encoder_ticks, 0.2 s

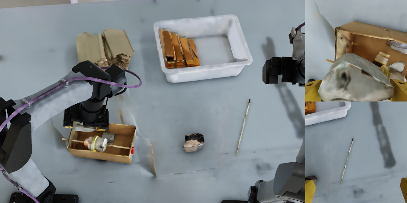R joints -12 78 97 -82 -6 -10, 281 -353 303, 47 1 -88, -1 -100 -1, 93. L joints -38 91 72 -81 -14 -44, 208 199 126, 0 30 -96, 9 -95 -29, 71. Camera -271 -20 1053, 52 2 -85, 4 -100 0
1910,2931,3156,1113,1977,1930,93,1619,3081,2863,1124,1891,1544,71

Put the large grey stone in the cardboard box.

1910,2931,3156,1113,1977,1930,93,1620,3088,2826,1196,1891,1545,30
